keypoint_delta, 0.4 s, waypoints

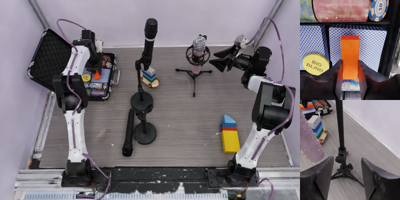R 272 760 647, -85 1 53, 53 1 85, 47. L -301 905 689, 0 94 34, 100 2 -7, 25. Camera 964, -2 87 49, 100 3 0

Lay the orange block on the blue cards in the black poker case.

R500500501503499503498499495 L496512500524501493483503496
